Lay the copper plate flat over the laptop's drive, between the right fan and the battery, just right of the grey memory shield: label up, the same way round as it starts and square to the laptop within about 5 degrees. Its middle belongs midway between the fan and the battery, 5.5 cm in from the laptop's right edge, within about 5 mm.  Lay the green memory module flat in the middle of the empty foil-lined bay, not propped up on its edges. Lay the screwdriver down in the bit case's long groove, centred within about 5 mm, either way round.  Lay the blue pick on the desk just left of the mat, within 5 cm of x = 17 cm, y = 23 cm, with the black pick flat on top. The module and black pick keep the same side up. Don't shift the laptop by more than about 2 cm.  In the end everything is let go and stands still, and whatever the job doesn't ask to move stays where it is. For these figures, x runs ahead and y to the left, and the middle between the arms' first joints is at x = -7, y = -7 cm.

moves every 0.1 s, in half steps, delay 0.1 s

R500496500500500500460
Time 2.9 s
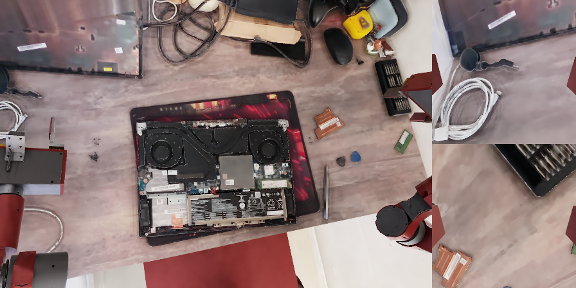C574 R643652315497595531584519449091e621639244 L431653296486539591595530502092e449645153

R503496496498500500460 L500504500
R502498498498500500460 L500504500
R502502498500500500472
R503502496500502500492
R503502496 L502504500
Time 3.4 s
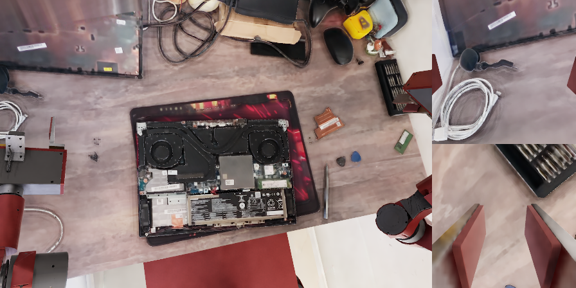C574 R643651316498595532584519449028e621638245 L431653296486539591595530502092e449645153

R503504496
R503504496
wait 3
R489502492498496500500e501502496
R459506470492486499500e497506481
R425510442487476496500e491510462
R402514413483468493500e488514443
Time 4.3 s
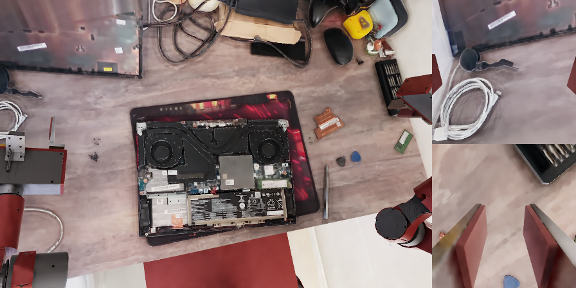C574 R634652309497596526589515456027e620640240 L431653296486539591595530502092e449645153

R390518389481464493500e488514431
R390516375479462492500e491512427
R402514369479462492500e492510432
R423510376483468493500e493506436
R445504399487474496500e495504450
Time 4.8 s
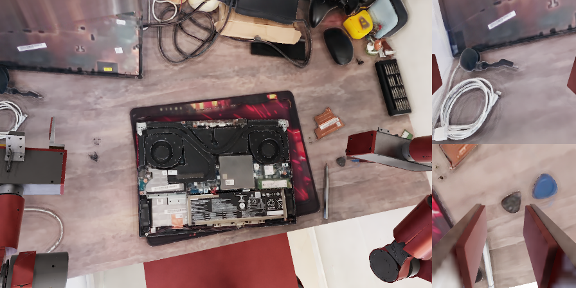C574 R609656279498600509599504485027e618642225 L431653296486539591595530502092e449645153

R468502439491484496500e497502473
R490502478496496497500e499500492
hold
hold
hold
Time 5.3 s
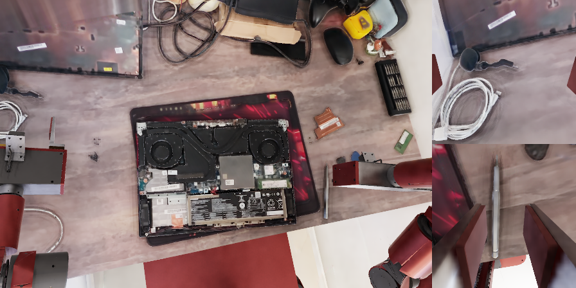C574 R603656268500600503600501494027e618643217 L431653296486539591595530502092e449645153

hold
R495524493498502500500e509504475
R483572472496508499500e526508425
R478580462496508499500e530506414
R488540476e516502456
R499508494
R500500500
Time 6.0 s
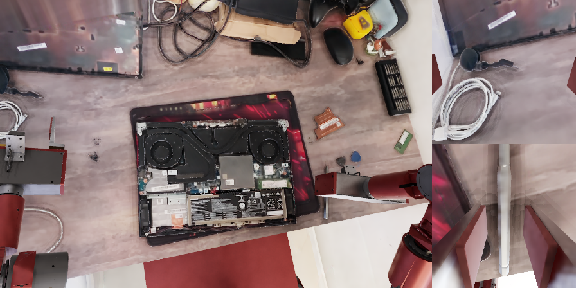C574 R600668263500600501599500489027e622644206 L431653296486539591595530502092e449645153

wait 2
R500506500
R500512500
R500512500
R500510500
R500506500
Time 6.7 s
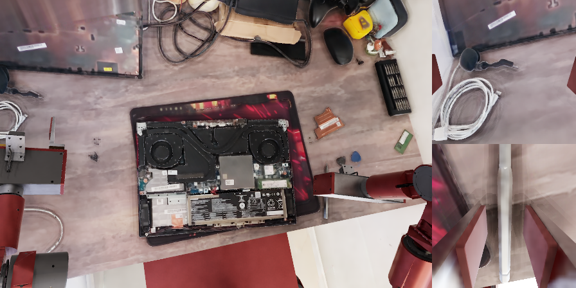C574 R600670263500600501599500489027e622644205 L431653296486539591595530502092e449645153

R500506500
R500504500500500500492
R500500500500500500492
R500500500500500500486
R500500500498500500487
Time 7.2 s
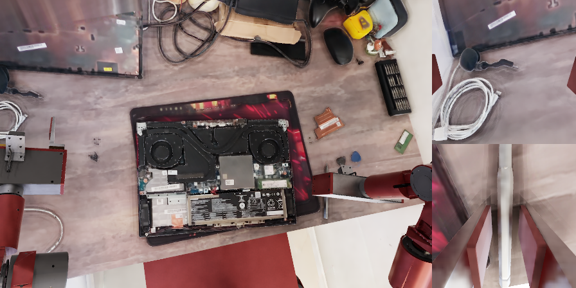C574 R600671263500600501599500489009e623644204 L431653296486539591595530502092e449645153

R500500500500500500492
R500500500500500500495
R498500500500500500495
R500492500
R500484498
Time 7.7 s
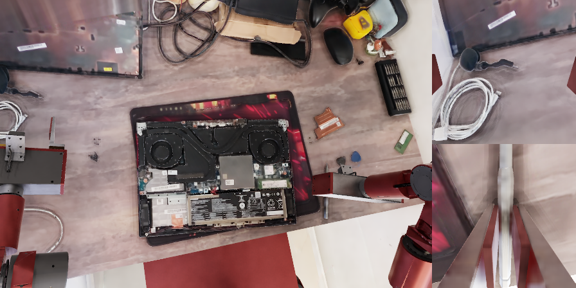C574 R600671263500600501599500489009e622644205 L431653296486539591595530502092e449645153

R501478504
R503476509
R504474509
R504474509
R504474509
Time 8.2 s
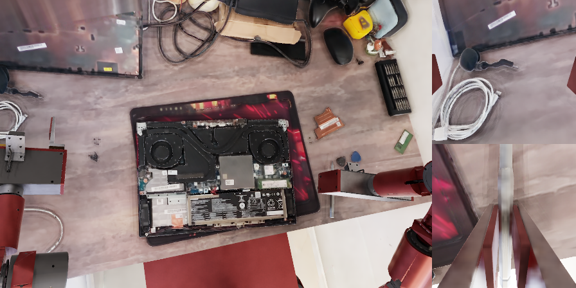C574 R601664264500600501599500489009e621644210 L431653296486539591595530502092e449645153

R503482507
R499492504
hold
hold
hold
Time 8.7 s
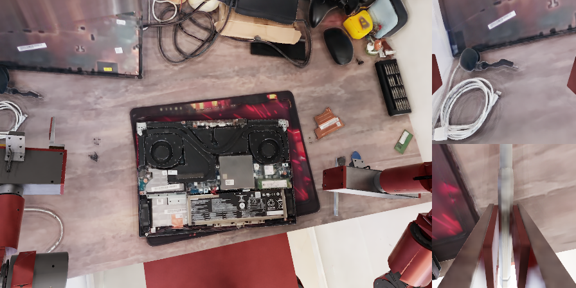C574 R601662265500600501599500489009e621644217 L431653296486539591595530502092e449645153

R509504518500498498491e502500513
R529510564504492491491e506500546
R556512620505488481491e509498587
R585506662507486473491e513490618
R605492685506484469491e516480637
R615476687502484468491e517466643
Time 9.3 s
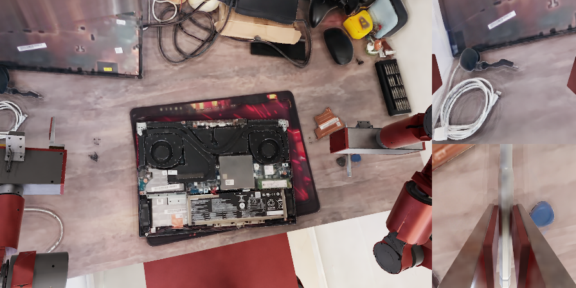C574 R615664293516599505599484500009e622642233 L431653296486539591595530502092e449645153

R617460673499484471491e518456637
R606452645498486475491e518454617
R583456606497490481491e514458590
R550470562496494489491e509472554
R518486524e502488521
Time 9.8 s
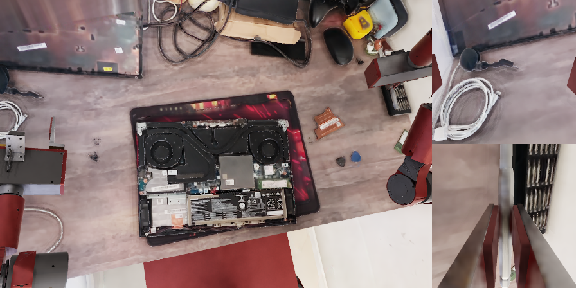C574 R642654331538592507591462514009e626633263 L431653296486539591595530502092e449645153

R503496505
hold
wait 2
R508510501
R514520502
R516524501
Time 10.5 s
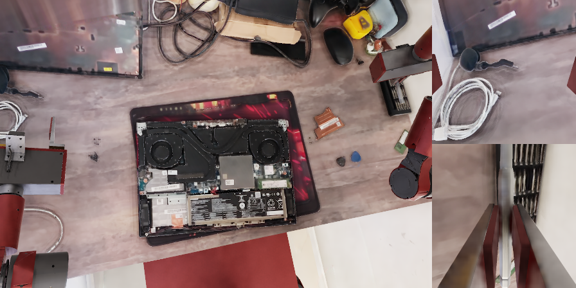C574 R644654333539592507591461514009e627631265 L431653296486539591595530502092e449645153

R516522501
R512516500
R512518502
R516522503
R516522501
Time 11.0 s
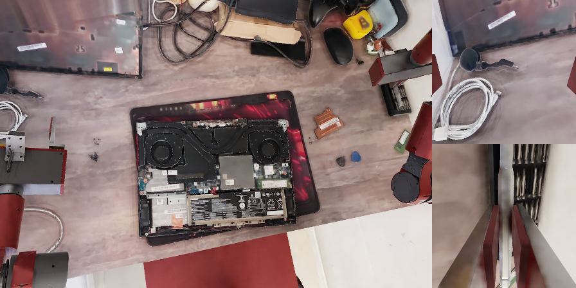C574 R649661334539592507591461514009e630633263 L431653296486539591595530502092e449645153

R508512499
R508510501
R510516502
R508512499
R504508501
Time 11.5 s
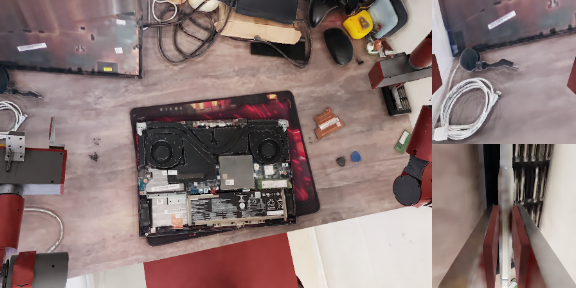C574 R651664334539592507591460514009e631635262 L431653296486539591595530502092e449645153

R500508500
R500508500
R500508500
R500506500
R500504500
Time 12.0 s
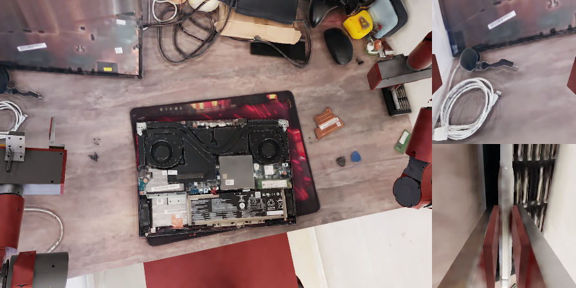C574 R651666334539592507591460514009e632635261 L431653296486539591595530502092e449645153

R500502500500502500514
R500500500500502500509
hold
hold
hold
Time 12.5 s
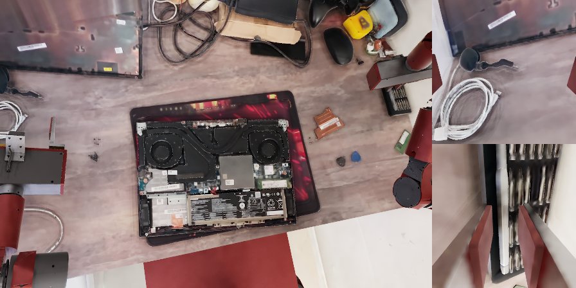C574 R651666334539592506591461514018e632635261 L431653296486539591595530502092e449645153

hold
hold
R500488500
R500476500
R500480500
R497482495500500500529
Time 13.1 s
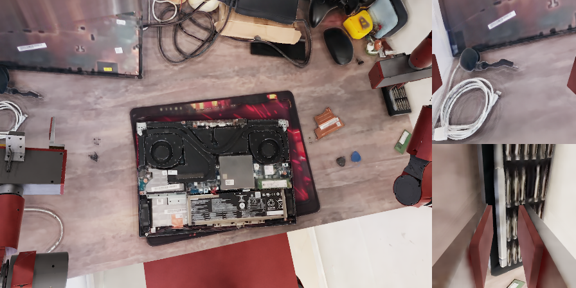C574 R651663334538592506591461513018e632634262 L431653296486539591595530502092e449645153

R493478493500500500529
R493480493500498500506
R497490495
hold
hold
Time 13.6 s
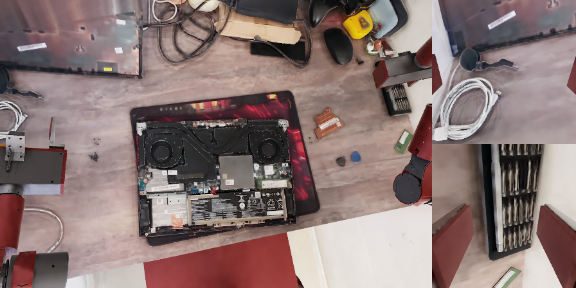C574 R650660332539592506591461514047e631635261 L431653296486539591595530502092e449645153

hold
R499502494504504503500e499504492
R500510478511514508500e502516468
R502520454520526514500e503530440
R506522434527536517500e505538414
R509516418531544518500e506540397
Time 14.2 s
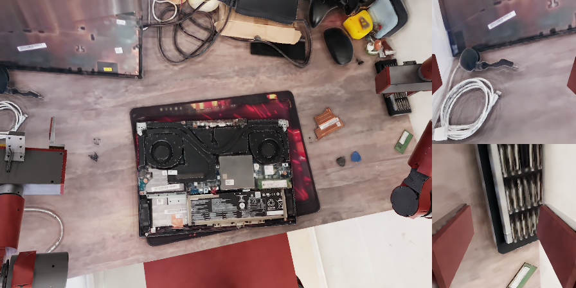C574 R651662325533594512594467495047e632638253 L431653296486539591595530502092e449645153

R514506411531546520500e508534390
R518498410531544518500e508526390
R521490418528540515500e506518399
R518486434520530512500e506510424
R511490459511518506500e504504454
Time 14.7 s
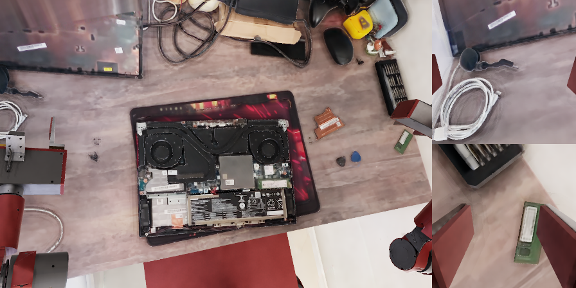C574 R656661302525593528586492449047e633646227 L431653296486539591595530502092e449645153

R505496485504506501500e501502484
hold
hold
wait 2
R504520489504506503500e502502466
R512552466511514506500e507500404
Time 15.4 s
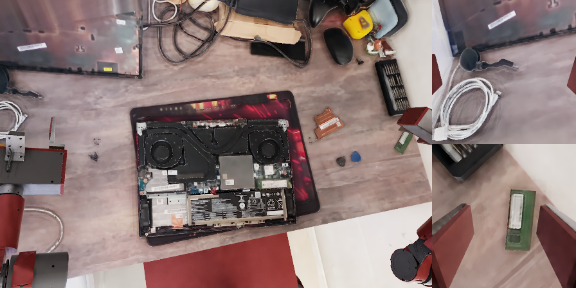C574 R657662299525592530583495445047e634646219 L431653296486539591595530502092e449645153

R514556458511516506500e507496392
R507528475504508503500e503496448
R501506492
hold
hold
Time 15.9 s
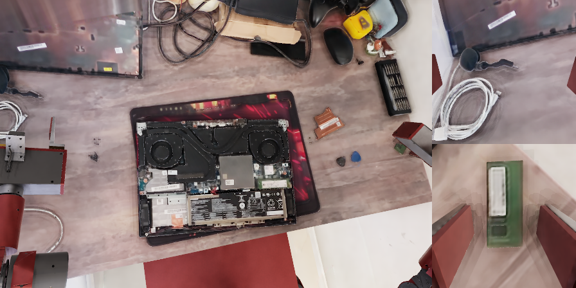C574 R658669294525591533579500439047e635646205 L431653296486539591595530502092e449645153

hold
R500506500
R498512500
R498510500
R500508500
R500506500
R500504500
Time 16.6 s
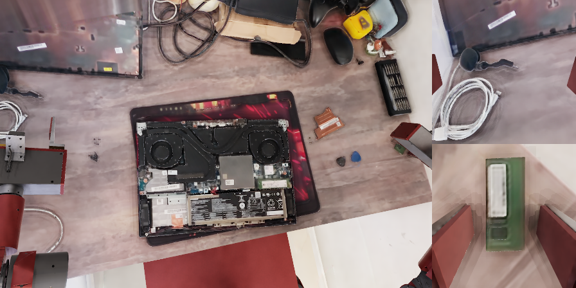C574 R658671294525591533579500439047e635646204 L431653296486539591595530502092e449645153

R500504500500500500493
R500504500500500500493
R501504496498500502487
R498500498500500502487
R500500500500500500487
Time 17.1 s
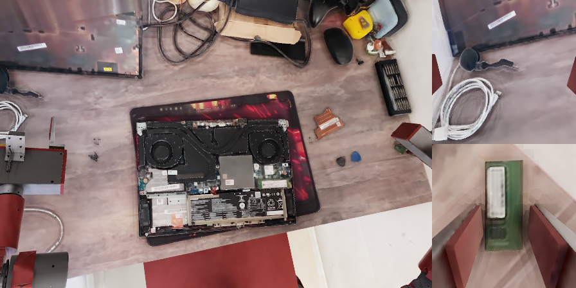C574 R658670294525591534579501439030e635646204 L431653296486539591595530502092e449645153

R500500500500500500487
R498504500500500502487
R500502500500500500493
R500500500500500500493
R500500500500500500493
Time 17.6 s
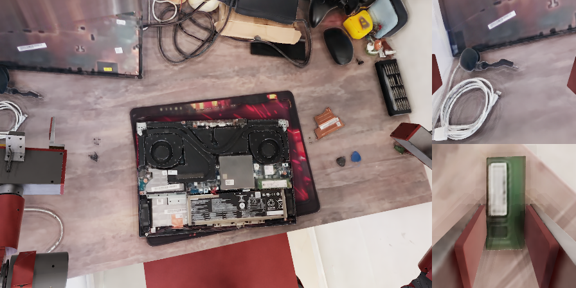C574 R658671294525591534579501439028e634646204 L431653296486539591595530502092e449645153

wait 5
R500492498
R500484500
R496478499
R492474499
R492474499
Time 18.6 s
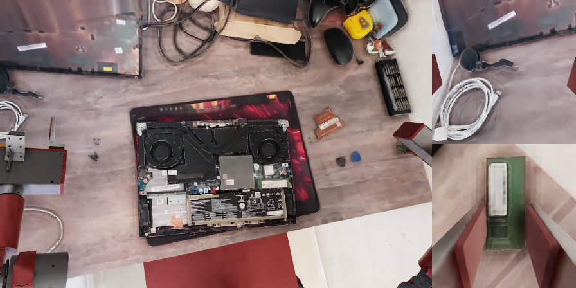C574 R657667294525591533579501439028e634646206 L431653296486539591595530502092e449645153

R492474499
R490474498
R492482499
R498492500
hold
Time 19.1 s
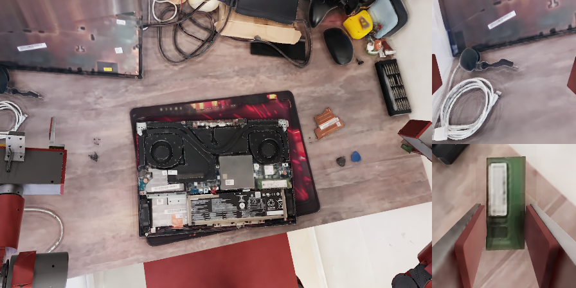C574 R655661293525591534579501439028e632646210 L431653296486539591595530502092e449645153

hold
hold
R481504503498494502490e493498505
R429510510493476507490e472496511
R363512516488454512490e446490519
R304506516485436518490e425482523
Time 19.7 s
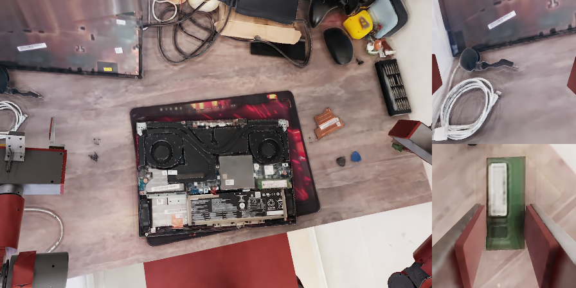C574 R645663294518593533587501450028e627645211 L431653296486539591595530502092e449645153

R261492506486418520490e408474526
R235468491491406519490e400464523
R229446470495398515490e398456524
R241426449502396513490e403452519
R268414434508400510490e410448514
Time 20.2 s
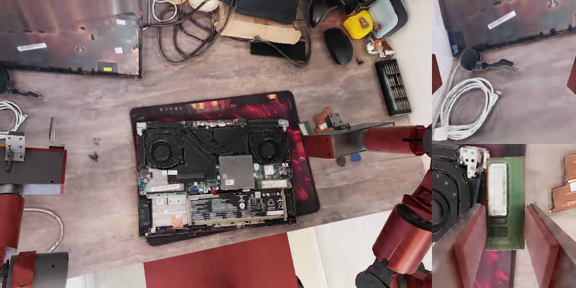C574 R578655291480596521593513533028e604636218 L431653296486539591595530502092e449645153

R306414425513408506490e421450508
R349424426511424504490e436454505
R393440438510442502490e453464504
R440464463508466501490e473478501
R480486486504490501490e490492500
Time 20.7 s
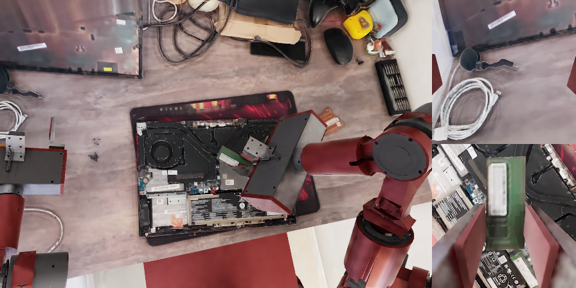C574 R534636272464593509545509589028e587625220 L431653296486539591595530502092e449645153

R498498498
hold
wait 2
R487510496502492500490e502502498
R455538482506474499490e509510485
R420572457510454500490e517516471
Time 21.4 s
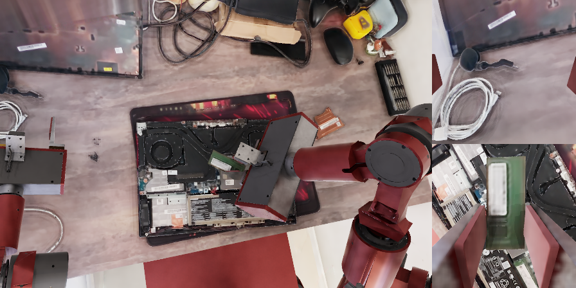C574 R531637271464593509540507592027e586625218 L431653296486539591595530502092e449645153

R403596430512444502490e525522462
R404604412508446503490e528522458
R424592411503456505490e523518463
R456558437501472504490e517512475
R485524473500490502490e508504489
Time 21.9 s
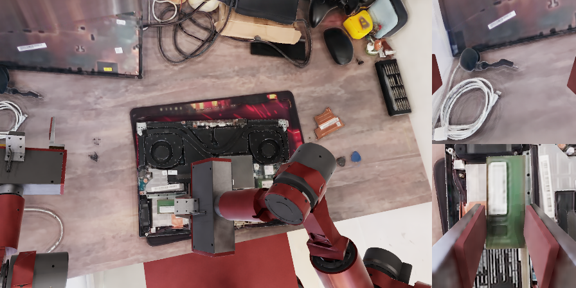C574 R508660253459591499495499600027e592630210 L431653296486539591595530502092e449645153

R497504495
hold
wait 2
R498510498
R497518495
R499514496
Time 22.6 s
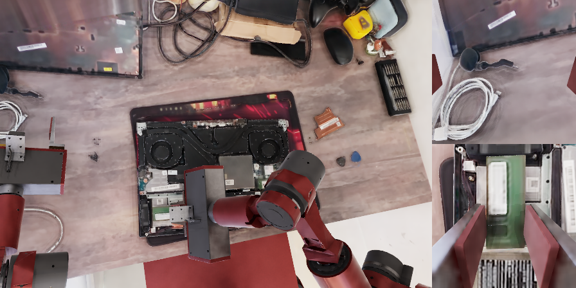C574 R507663251459591498493499600027e593631209 L431653296486539591595530502092e449645153

R500510498
R500512500
R500510500
R500506500
R500506500
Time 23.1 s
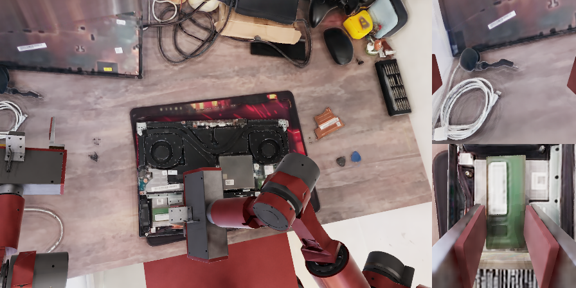C574 R507666250459591498493499600027e594631208 L431653296486539591595530502092e449645153

R500506500
R500502500500498500514
R500500500500498500511
hold
hold
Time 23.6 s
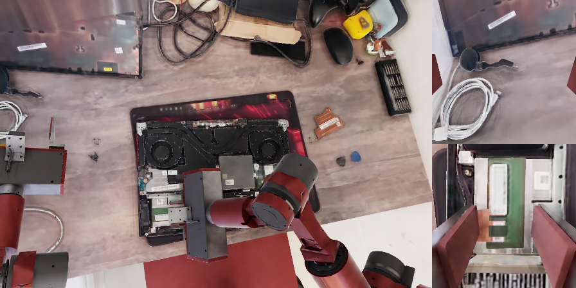C574 R507667250459591498492499600038e594631208 L431653296486539591595530502092e449645153

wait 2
R500488500
R502476500
R500480500
R502482502500500500538
R508476503500500500538
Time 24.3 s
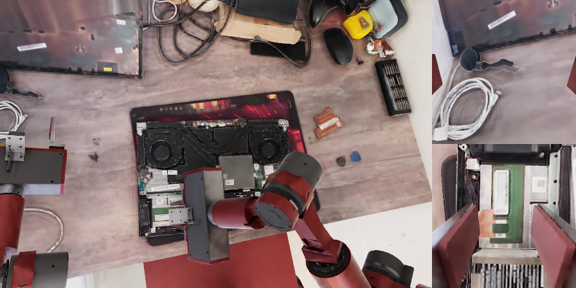C574 R507663250459591497492499600063e593631209 L431653296486539591595530502092e449645153

R506484503500500500514
R500496502
hold
hold
hold
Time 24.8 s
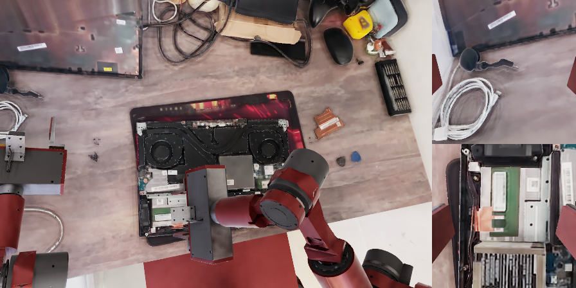C574 R508661250459591497492499600077e593631210 L431653296486539591595530502092e449645153

R509498508502500498500e502500502
R529494534507496495500e504504513
R556486563514492492500e509506528
R584480586518490489500e515510541
R604472600523488486500e517512550
R619464607523486484500e520510558
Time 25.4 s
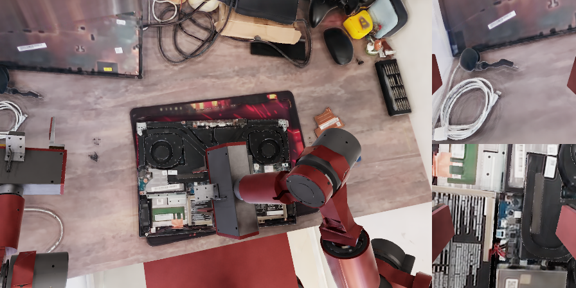C574 R525656268467594507482486597077e595632218 L431653296486539591595530502092e449645153

R628456602521488483500e521508563
R630452592519490483500e521506563
R626450578515490484500e521502563
R613452561513492486500e520500556
R593458545510496490500e518500548
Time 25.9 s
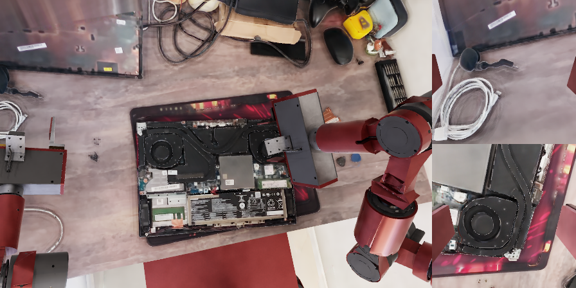C574 R559644291480596520468474591077e600633233 L431653296486539591595530502092e449645153

R570470529507498493500e514498535
R540482515505498495500e509500520
R513494504e503500509
hold
hold
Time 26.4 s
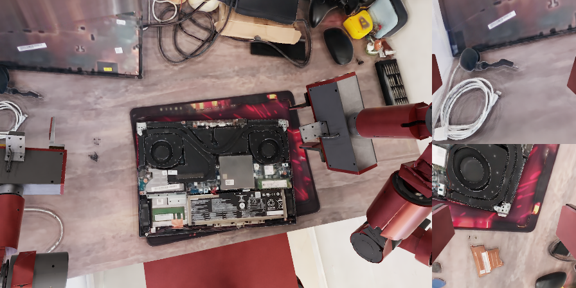C574 R569639295483596523466472590077e603633239 L431653296486539591595530502092e449645153

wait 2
R515512509496500497500e506502503
R550548529492496490500e521510506
R590586545483492483500e539518507
R622610546477492480500e551520511
R631612538477492484500e555520510
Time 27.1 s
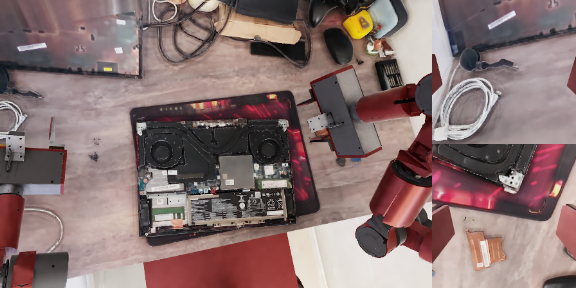C574 R583652302491599514459484590077e608635241 L431653296486539591595530502092e449645153

R618596523478494486500e549516509
R577560510485496491500e531510506
R530522503e512504502
R504504501
hold
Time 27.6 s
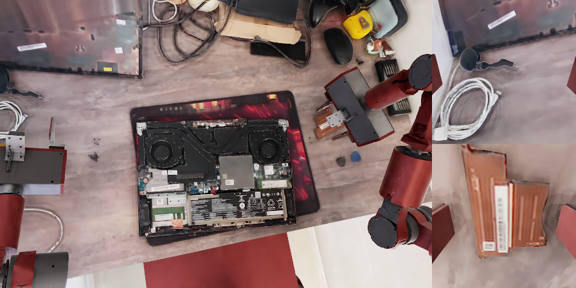C574 R604669307500600501455499589077e617638242 L431653296486539591595530502092e449645153

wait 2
R498506500
R496512501
R496512501
R498508500
R500506500
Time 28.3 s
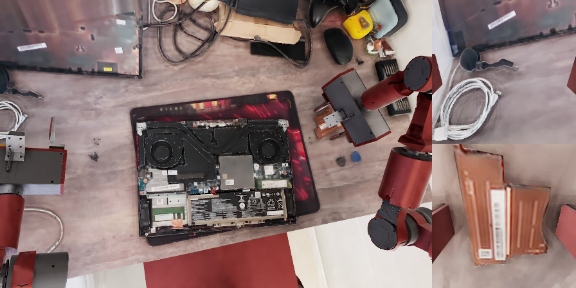C574 R603671307500600501454499589077e616639242 L431653296486539591595530502092e449645153

R500506500
R498502500500500500492
R500500500500500500492
R500502498500500502483
R500500500500500502483
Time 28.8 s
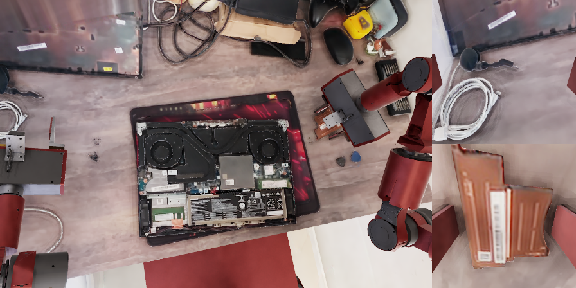C574 R603672307500600501454499589065e616639241 L431653296486539591595530502092e449645153

R501502496500500502483
R500498498500500500483
R500500500500500500483
R500500500500500500492
R500500500500500500492
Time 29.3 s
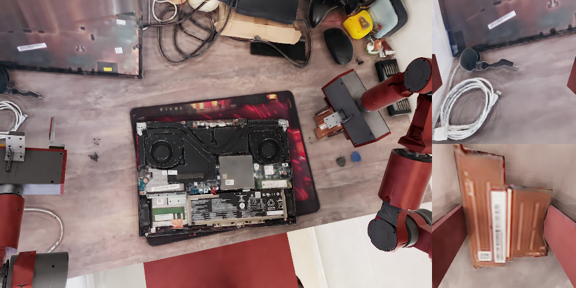C574 R603672307500600501454499589057e616639241 L431653296486539591595530502092e449645153

R500492500500500500492
R500484500
R496478497
R495474495
R493474495
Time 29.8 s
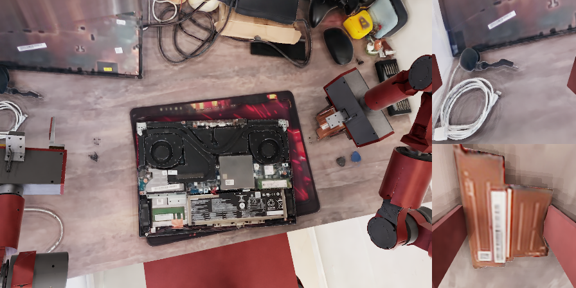C574 R603668306499600500454499589057e616638242 L431653296486539591595530502092e449645153

R493474493
R497484495
R496484497
R493476495
R491474494
